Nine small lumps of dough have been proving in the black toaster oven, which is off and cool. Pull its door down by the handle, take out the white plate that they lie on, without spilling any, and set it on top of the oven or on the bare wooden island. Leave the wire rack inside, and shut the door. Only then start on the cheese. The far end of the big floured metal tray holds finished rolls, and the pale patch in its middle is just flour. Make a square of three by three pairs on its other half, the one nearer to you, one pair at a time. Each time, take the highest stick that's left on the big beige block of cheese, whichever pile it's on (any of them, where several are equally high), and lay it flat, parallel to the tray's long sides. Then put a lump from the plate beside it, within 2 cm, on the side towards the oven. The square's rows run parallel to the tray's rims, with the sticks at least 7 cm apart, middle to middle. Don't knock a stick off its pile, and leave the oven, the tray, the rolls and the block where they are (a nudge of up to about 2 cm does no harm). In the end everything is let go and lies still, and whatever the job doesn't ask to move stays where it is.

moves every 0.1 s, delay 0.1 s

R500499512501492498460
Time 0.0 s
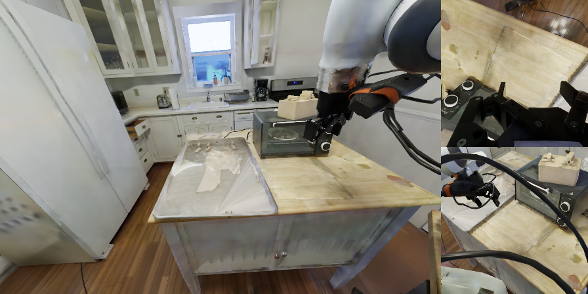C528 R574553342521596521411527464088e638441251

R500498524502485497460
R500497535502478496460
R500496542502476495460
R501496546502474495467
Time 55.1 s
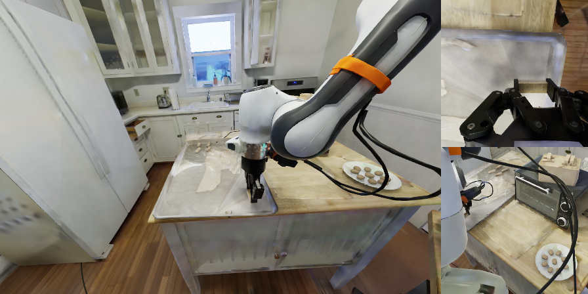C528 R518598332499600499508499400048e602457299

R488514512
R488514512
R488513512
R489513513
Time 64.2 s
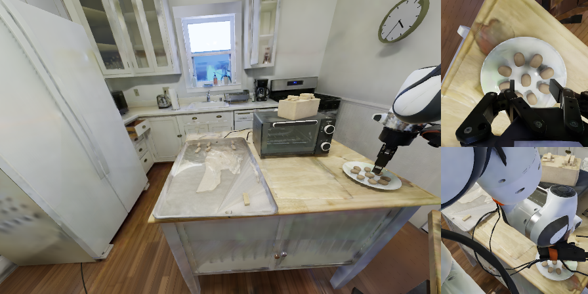C528 R647594356500600501421500438060e640441280

hold
hold
R499498499
R499498499
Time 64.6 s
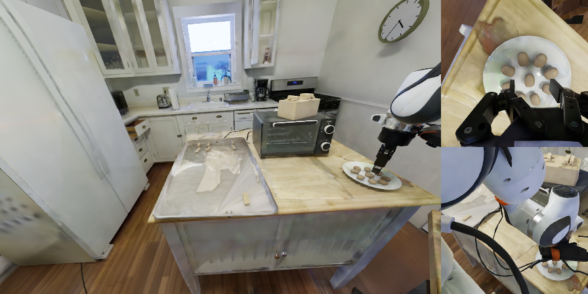C528 R648595357500600500421500438060e640442282

R499498499
R499498499
R499498499
R499498499
R499498499
R499498498
R496504502500503500470
R493510505500506500470
R493511505499506500472
R493516504499504500482
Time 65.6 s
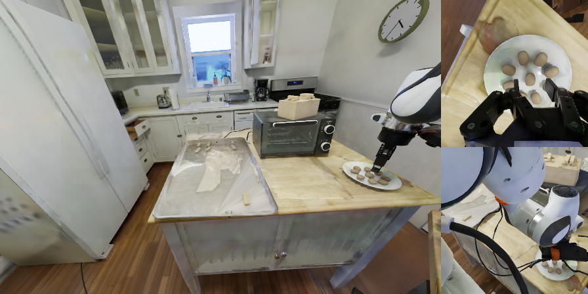C528 R648595358500600501420501440038e640442283

R494519503499503500491
R494520504
R495520503
R494519503
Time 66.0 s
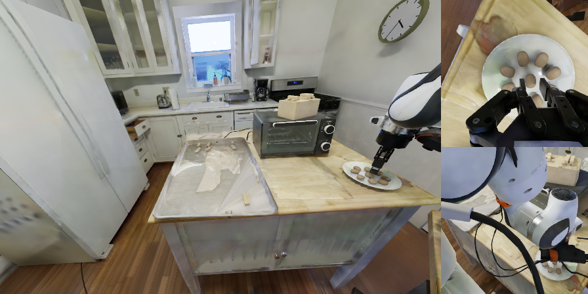C528 R647598357500600501420501441029e640443286

R494517504
R494517504
R495515505
R495512504
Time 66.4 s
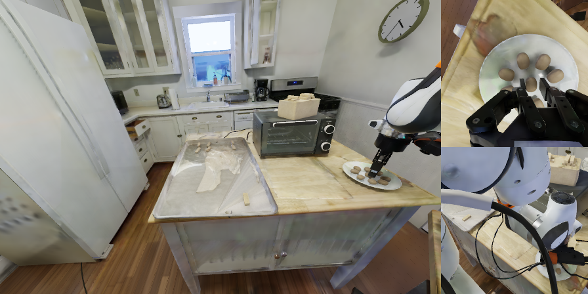C528 R647601357501600501420501441029e640444289

R495510504
R495508504
R495507504
R494506504
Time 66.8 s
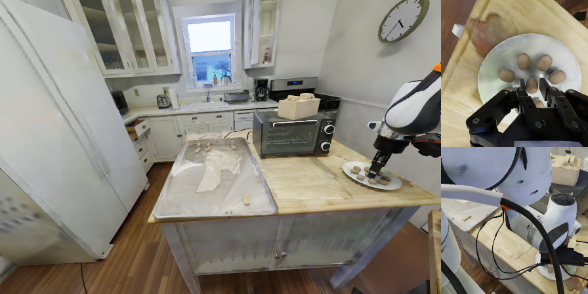C528 R647602358501600501419501441029e640444291

R495506503
R496505502
R498503501
hold
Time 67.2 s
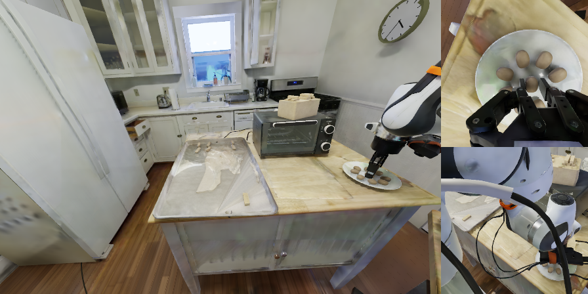C528 R646604358501600500419501442029e640445293

hold
hold
hold
hold
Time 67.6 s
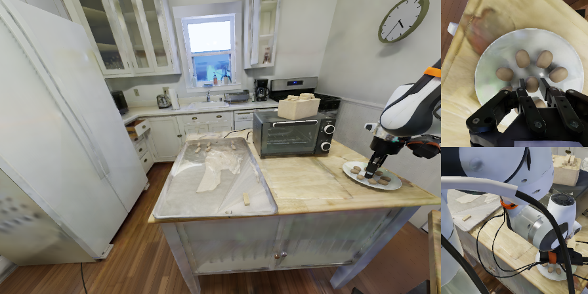C528 R646604359500600500418500443029e640445294

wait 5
R500498499500499500470
R500498499500499500470
R500498499500499500473
R500499499500500500482
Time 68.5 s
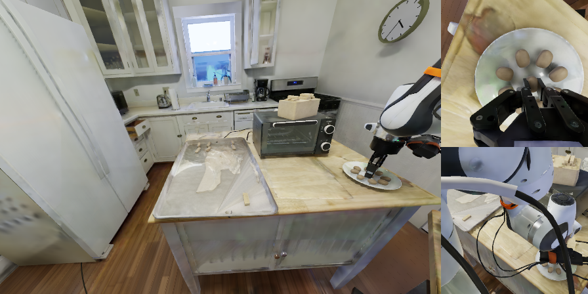C528 R646604359500600500418500442015e640445293

R500499498500500500484
R500500498500500500484
R500500498500500500484
R500500498
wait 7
R499479500
R498458500
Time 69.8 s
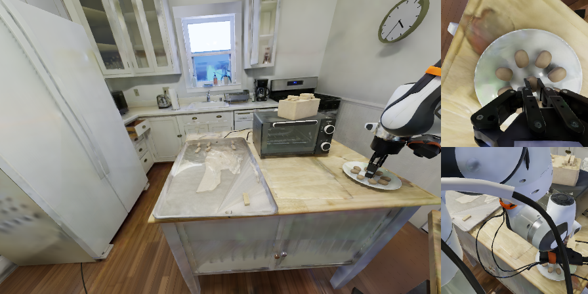C528 R646604358500600500418500442015e640445292

R485453496499497500490
R472455493500493500490
R466466490500492500490
R460481487499491500490
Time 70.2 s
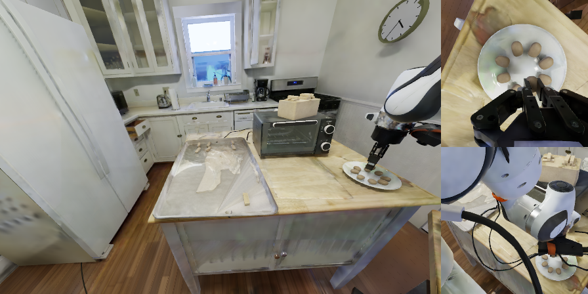C528 R640591359500600501422501438015e639441280

R457491486499491500490
R456497487498492499490
R454499488498492499490
R454499489498492499490
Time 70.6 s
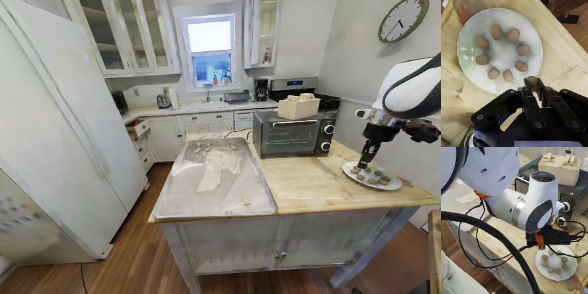C528 R627589355500600501430501429015e637440274

R455498490499492500490
R455497490499492500490
R454497490499492500490
R455497490499492500490
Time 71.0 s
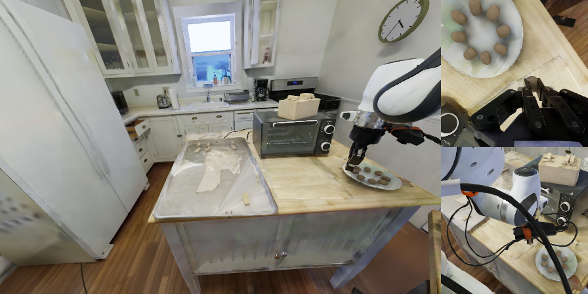C528 R613589353500600501438501421015e634440273

R454498491499492499490
R453498492499492499490
R453498494499492499490
R452498495498492499490
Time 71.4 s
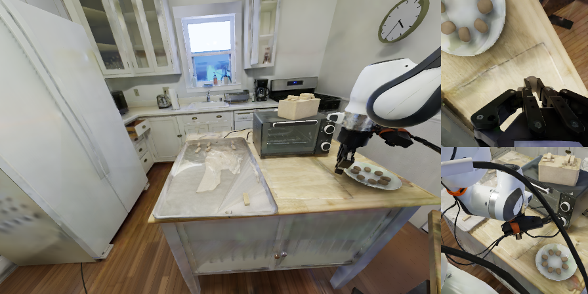C528 R599588349500600502448502415015e632440272

R451500495498492499490
R451501496497492499490
R450503495497492499490
R449504495497492499490
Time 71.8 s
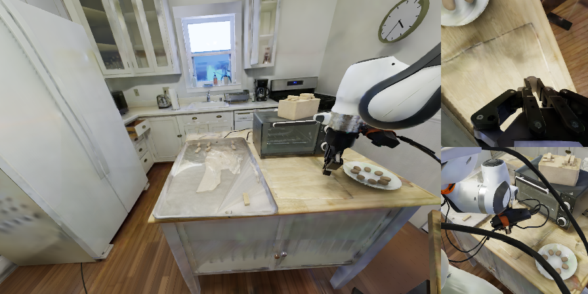C528 R586587346500600503458502409015e630441273

R449505496497492499490
R449506495497492499490
R448506496497491499490
R450506496498491498490
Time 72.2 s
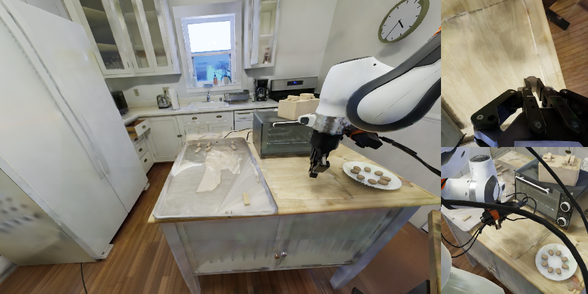C528 R572586343498600502468501405015e626441276

R449506497498491498490
R449506497498491498490
R451506497498491498490
R450507497498491497490
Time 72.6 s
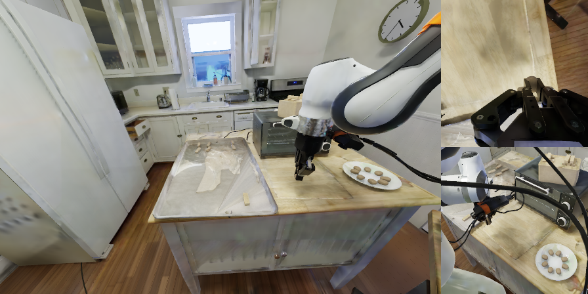C528 R558586341498600501479501402015e622443280

R450507498499491497490
R450508498499491497490
R449508498499491498490
R448509498499491498490
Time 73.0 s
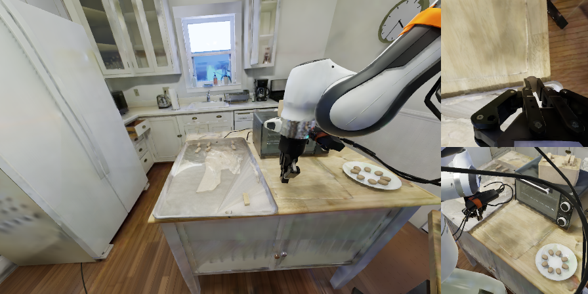C528 R544586338498600501490501401015e618445284

R450509498499491497490
R451516498499492497490
R453523499499494497490
R457527500499495497490
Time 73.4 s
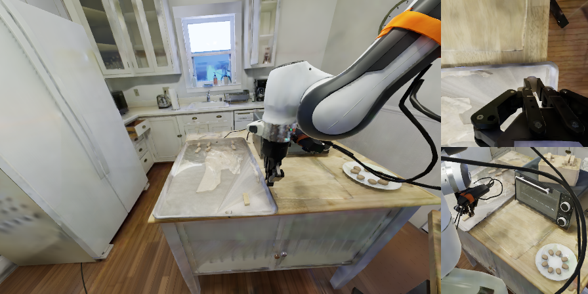C528 R532587336498600501500501400015e613448288

R469525503499498497490
R480528505
R488528507
R493528508
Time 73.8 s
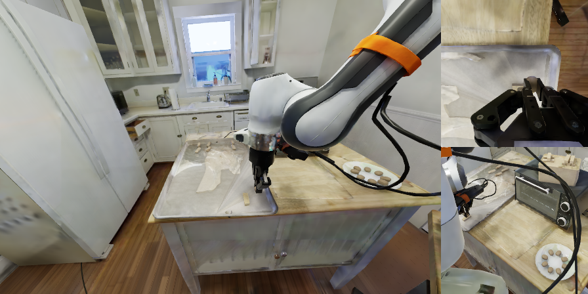C528 R523593334499600500504500400015e606453294

R493527508
R493524508
R493522508
R493520508
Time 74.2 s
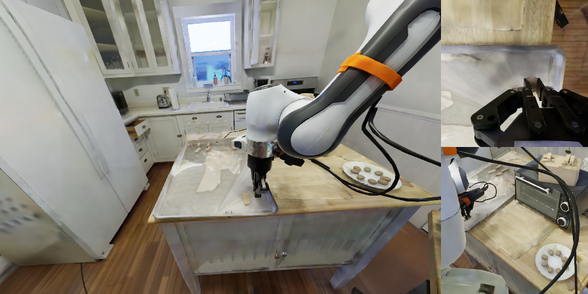C528 R523598334500600499504499400015e604455297

R493519508
R493519508
R494518508
R494516508
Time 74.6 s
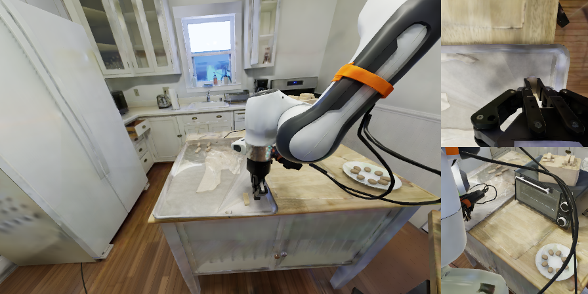C528 R523601334500600499504499400015e603457299

R495513507
R495511507
R495509507
R495509508
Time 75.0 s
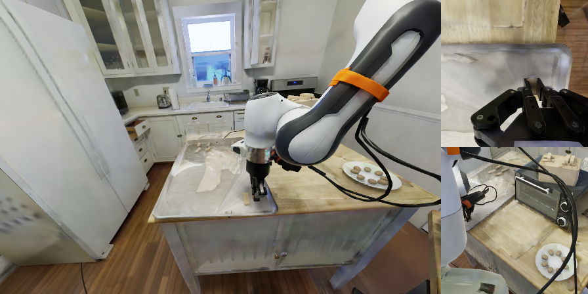C528 R522602334500600499504499400015e602458300

R496509508
R496509506
R497507504
R498504502
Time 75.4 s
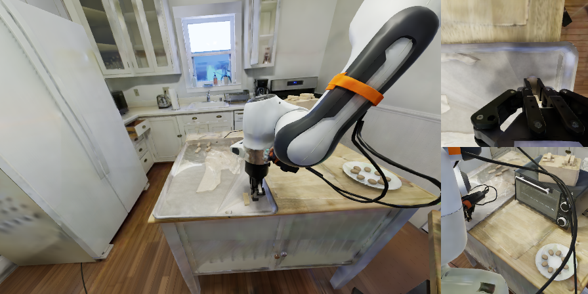C528 R522603335500600500503500400015e601459301

hold
hold
R501498499
R501498499
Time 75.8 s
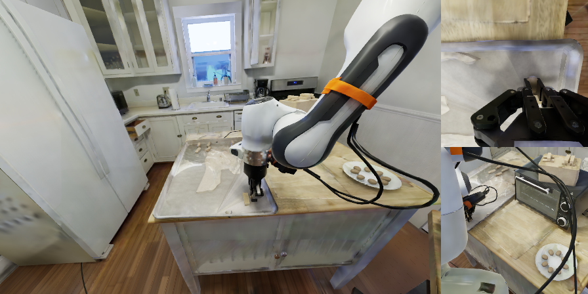C528 R521604336500600500502500400015e600460302

R502498499
R502498499
R502498500
R502498500
R502498500
R502498500
R502498500500500500540
R502498500500500500540
R502499499500500500540
R503499499500500500540
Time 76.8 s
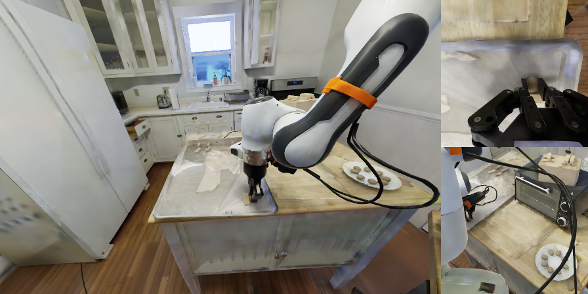C528 R521604336500600501502501400033e600459301

R503500499500500500533
R502500499500500500524
R501500499500500500515
R500500499500500500506
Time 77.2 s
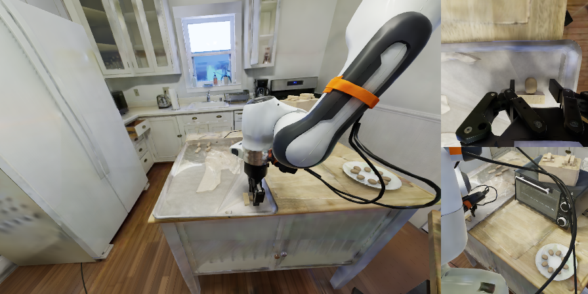C528 R521604336500600501502501400066e600459301

hold
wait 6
R500486500
R500471501
R503458503
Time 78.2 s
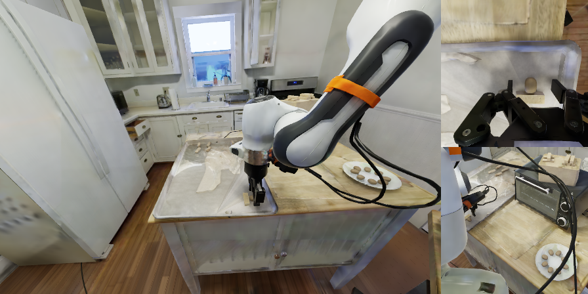C528 R521602336500600502503502400066e602458300

R507450504498499500500
R514449508498498499500
R519452511497496499500
R523458516497496499500
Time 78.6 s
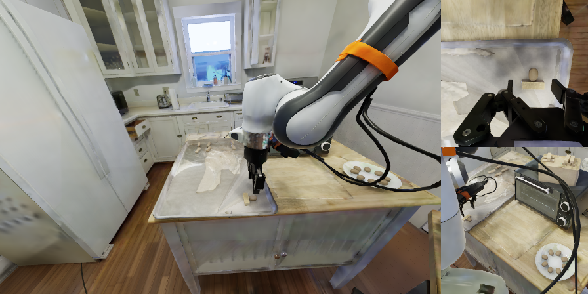C528 R522588340500600503503503400066e607453295

R525462518496496499500
R526466520496496499500
R525468521496495500500
R524468521496495500500
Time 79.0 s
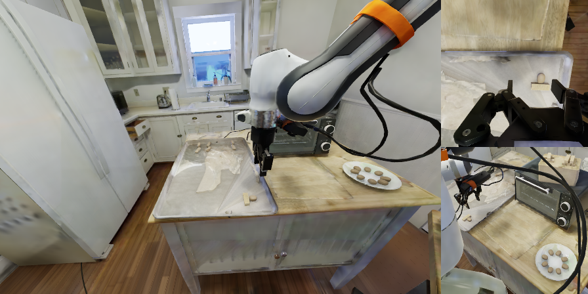C528 R529577348500600503505503400066e613448291

R523468522496495500500
R522468522496495500500
R520467523496495501500
R519467524496495501500
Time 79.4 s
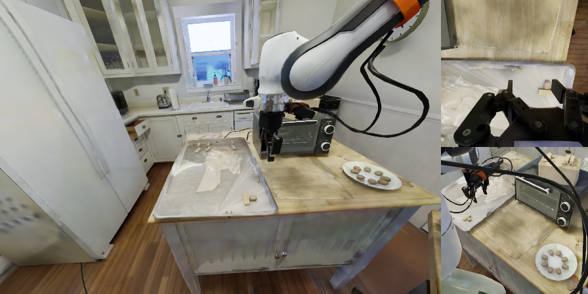C528 R537568356501600503509503400066e618446288

R519467525496495501500
R519467526496495501500
R519467526496495501500
R519467527496495501500
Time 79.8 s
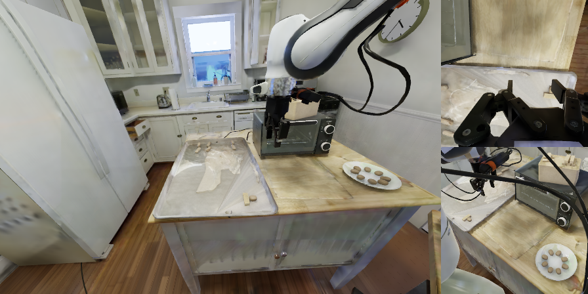C528 R545559365501600504512504401066e621445285

R518467526496495501500
R517467526496495502500
R517467526495495502500
R517467526495495502500
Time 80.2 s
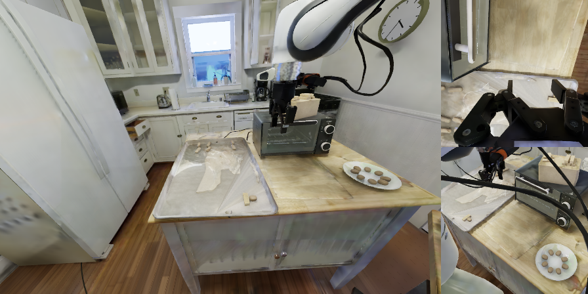C528 R551551373502600504514504401066e623444285

R517468527495494502500
R516468527495494502500
R516469527495494503500
R516470528495495503500
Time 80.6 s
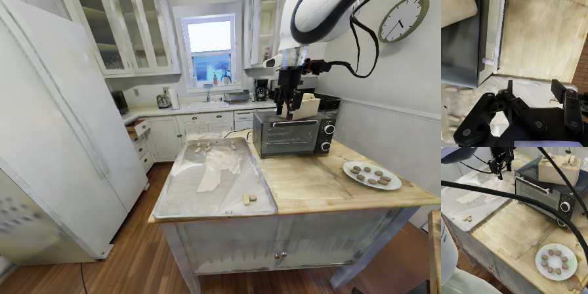C528 R559540383503600504518504402066e625444285

R516471529496495503500
R517474530496494503500
R518476531495494503500
R519480532495494503500
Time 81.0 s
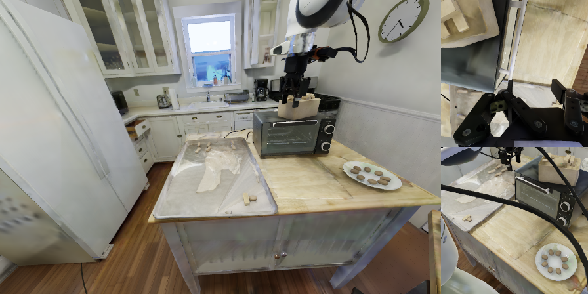C528 R567531391503600505521504402066e626444286

R520483534495494503500
R520486536495494503500
R521488536495494503500
R522491537495494503500
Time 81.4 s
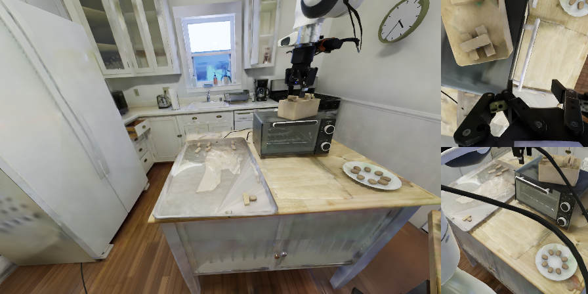C528 R576525401503600505524504403066e627445290

R523493537495494503500
R525495538495494503500
R526497538495494503500
R527499538496493503500
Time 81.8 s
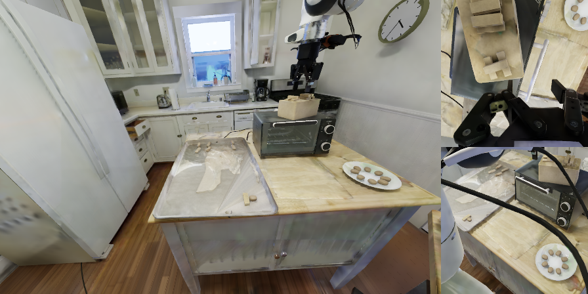C528 R585522409502600504526503403066e628447295

R527501538496493503500
R528503537496493503500
R528504537496494502500
R526505536496494502500
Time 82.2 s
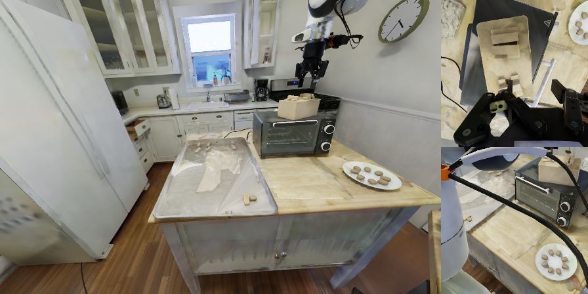C528 R597521420502600503530503404066e630450302

R523505533496495502500
R519505529497495502500
R511505521497495502500
R508505518497496502500
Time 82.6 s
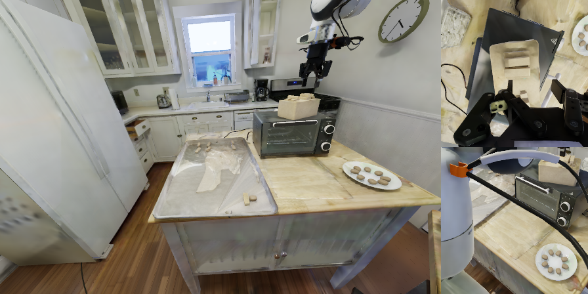C528 R605521427502600503531502405066e631453308

R506504515497496502500
R507504515497496502500
R507505514497497502500
R507505513497497502500
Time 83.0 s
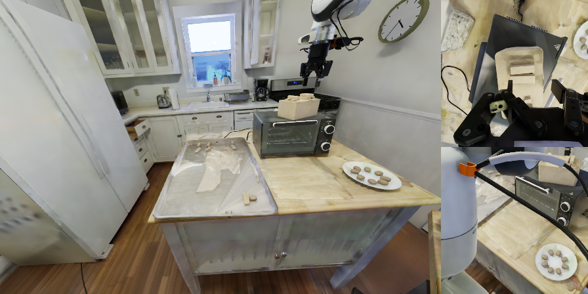C528 R607521430501600503532502405066e631455311

R506506512497497502500
R506506511497497502500
R506506511497496501500
R504506509497496501500
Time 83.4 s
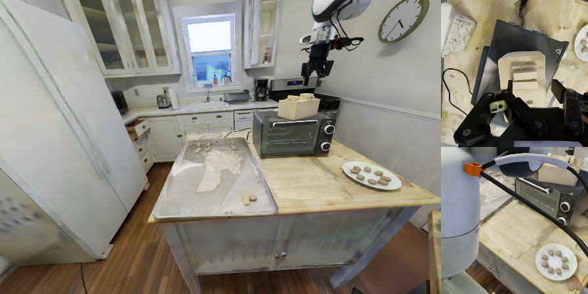C528 R609521432501600503531502405066e632456312

R501506508497496501500
R500506506497497501500
R500506505497497501500
R500506504497497501500
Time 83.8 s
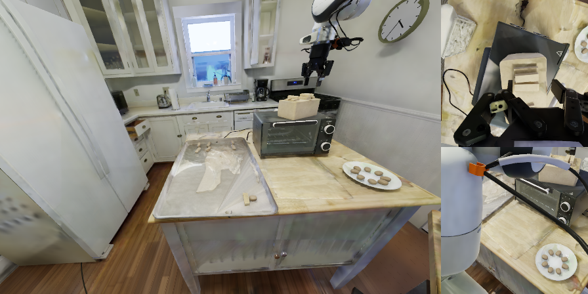C528 R610521433501600502532502405066e632457314

R500506504498497501500
R499506504498497502500
R499504503
R499502502
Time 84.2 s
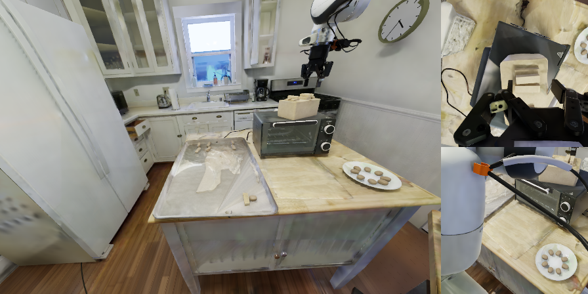C528 R610522434501600500534500406066e632458315

R498500500
R496498499
R496498498
R496499498
